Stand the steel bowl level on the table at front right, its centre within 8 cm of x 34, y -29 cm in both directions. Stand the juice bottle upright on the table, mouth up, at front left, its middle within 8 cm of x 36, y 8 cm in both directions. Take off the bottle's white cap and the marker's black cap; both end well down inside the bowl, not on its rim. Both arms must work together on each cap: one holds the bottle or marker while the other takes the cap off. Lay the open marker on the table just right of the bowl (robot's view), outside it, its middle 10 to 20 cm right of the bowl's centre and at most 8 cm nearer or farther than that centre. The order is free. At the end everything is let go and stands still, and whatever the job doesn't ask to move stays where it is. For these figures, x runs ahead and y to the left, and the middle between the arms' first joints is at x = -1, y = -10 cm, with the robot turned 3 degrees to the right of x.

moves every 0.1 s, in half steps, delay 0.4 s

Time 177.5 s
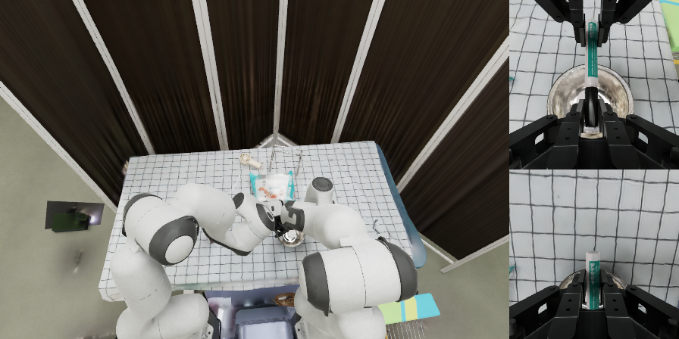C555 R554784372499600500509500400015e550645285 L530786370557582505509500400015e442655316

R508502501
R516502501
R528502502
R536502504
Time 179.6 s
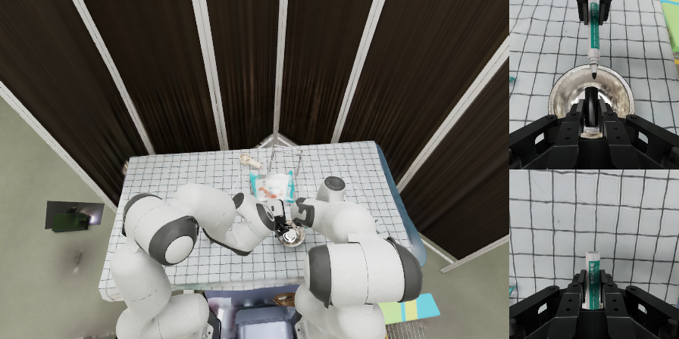C555 R565785373499600499509499400015e552645287 L530786371557582505509500400015e442655316

hold
R526510504 L504510496500500502490
R550520505 L508520495500500504490
R570532507 L510526493500500506490
R570534509 L512526497500500506490
R555526510 L510520501500500506490
R542536507 L510524497500500506490
R526544504 L510524497500498506490
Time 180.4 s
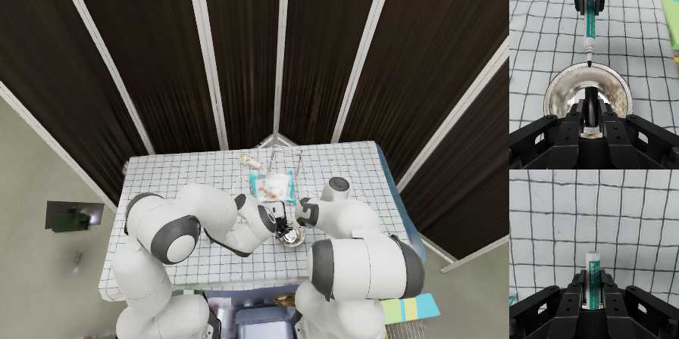C555 R571787373500600500509500400015e555645290 L531788369555583505509500400015e443656317

R518550501 L510524497500498506490
R516532503 L508516501
R510522503 L508516499500500504490
R502520502 L506518498
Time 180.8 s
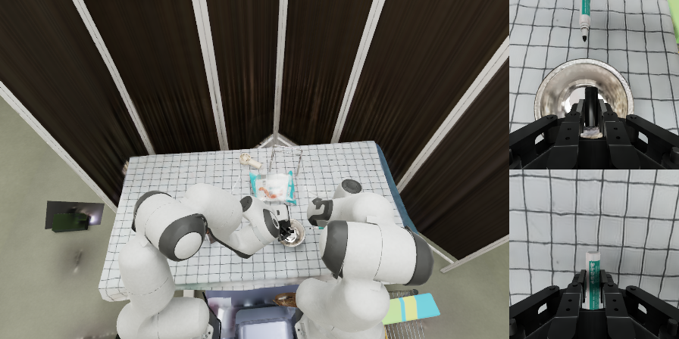C555 R582794375499600499509499400015e562647299 L533793368552586504509500400015e447658319

R498524500 L508518499500500504490
R502520500 L508512501
R504512502 L504510502
R502510502 L506510498500500502490
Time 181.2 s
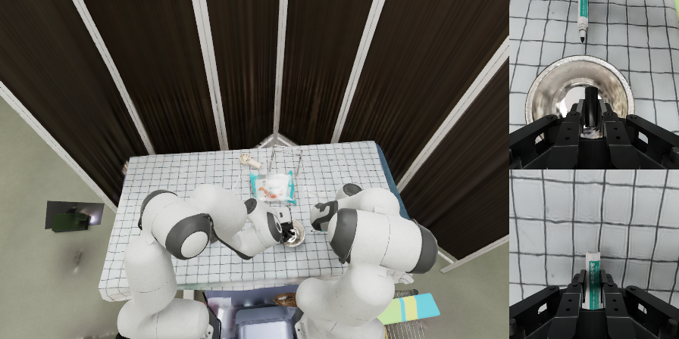C555 R584800375499600499509500400015e568649306 L534796367549587504509500400015e450660321

R500512500 L506514498500500504490
R502514500 L508514499
R502510500 L506512498500500502490
R502506500 L500508502
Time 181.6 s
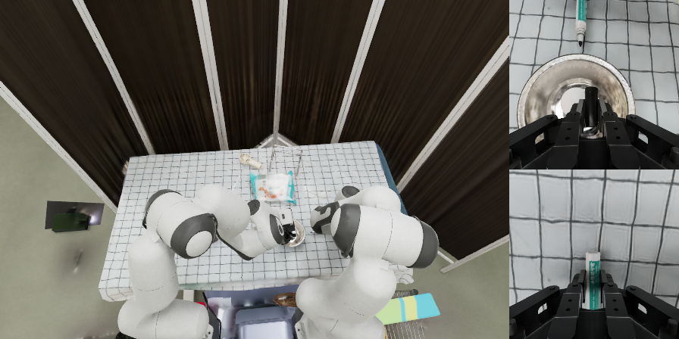C555 R584804375499600500509500400015e570651309 L535799367547588504509500400015e452661322

L502504502
hold
hold
hold
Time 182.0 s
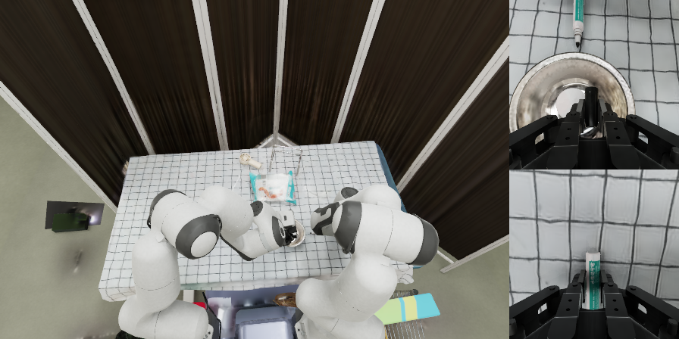C555 R584806375499600500509500400015e572652311 L536801366546589503509499400015e454662322

hold
R500500500500500500521 L500502502502500500515
R500500500500500500521 L502500502500500500515
R500500500500500500520 L502500500500500500515
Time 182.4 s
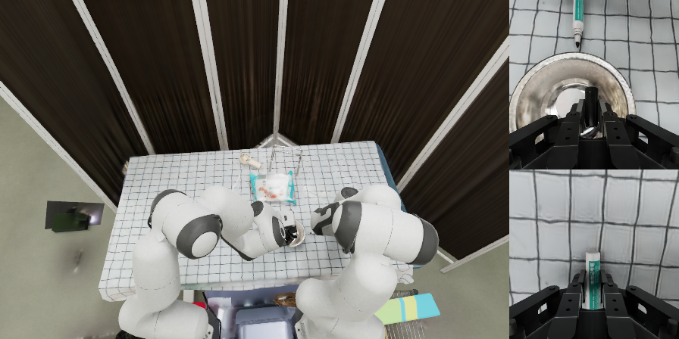C555 R584806375499600500509500400015e572652311 L536801366546589504509499400015e455662322

R500500500500502500512 L500500500500500500509
R500474500 L486478499
R500448500 L474454496
R498414498500500500540 L460424495500500500540
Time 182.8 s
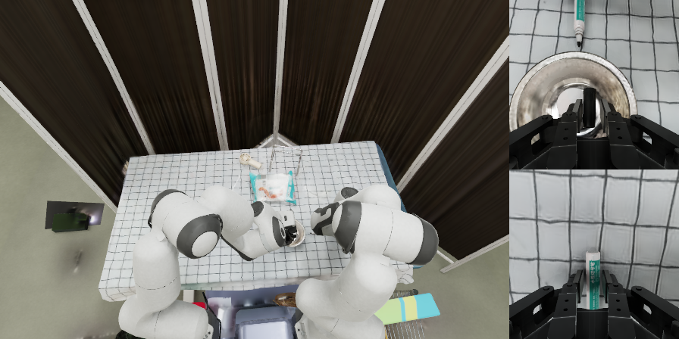C555 R584806375499600499509500400027e571651311 L537801366545589504509500400025e455662322

R496404496500500500540 L456412491498500500540
R496404496500498500540 L454414491498500500540
R498406496498500502539 L456414491498500500540
R498418496498500502530 L460428493500500500536
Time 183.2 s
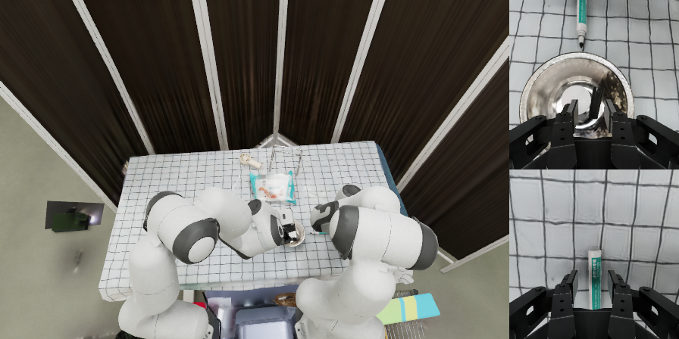C555 R584800376500600500508500400037e568649305 L534795367545589505509501400032e453658316

R498430498498500502521 L466440494500500500527
R498466496500500500513 L482472495498500500519
R498492496 L494494498498500500511
R498506498 L500504500
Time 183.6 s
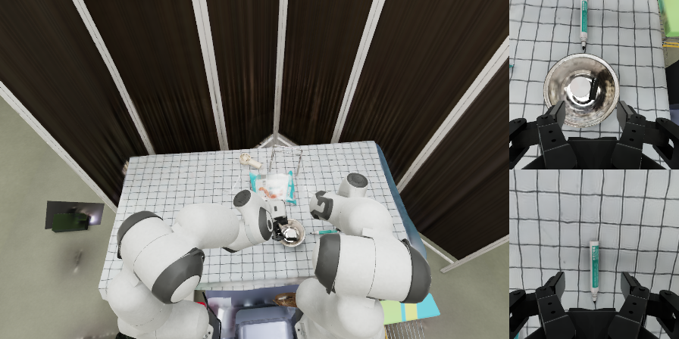C555 R584780375500600500509500400068e556645289 L525778366545589504509500400062e448648296

hold
hold
hold
hold
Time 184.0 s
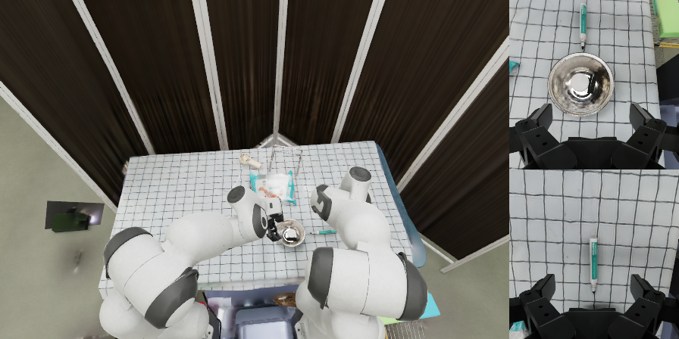C555 R584774375500600500509500400085e552644283 L522772365545589504509500400085e447646286

hold
hold
hold
hold
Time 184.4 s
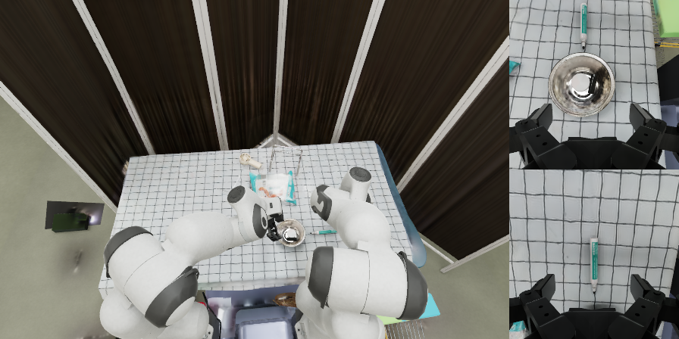C555 R584774375500600500509500400085e553644283 L522772365545589504509500400085e447646287

hold
hold
hold
hold
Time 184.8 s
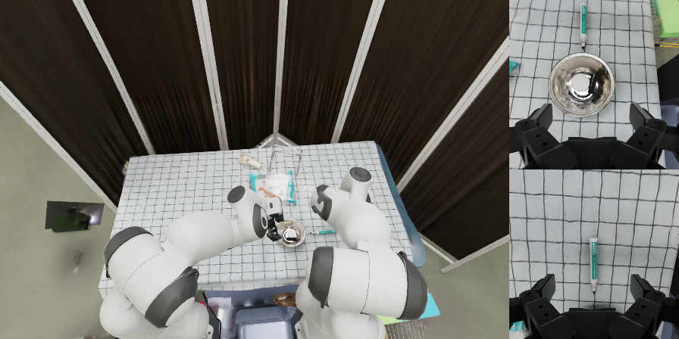C555 R584774375500600500509500400085e553644283 L522772365545589504509500400085e447646286

hold
hold
hold
hold
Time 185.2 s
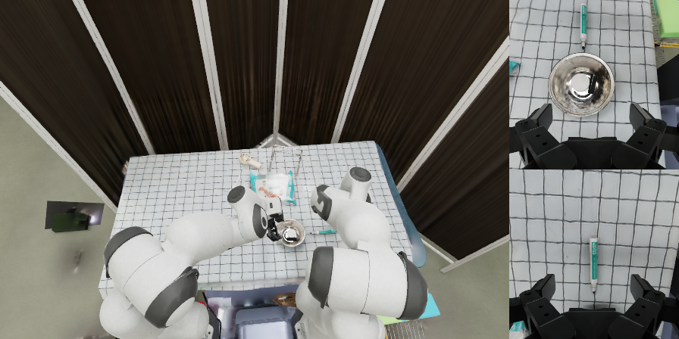C555 R584774375500600500509500400085e553644283 L522772365545589504509500400085e447646286

done
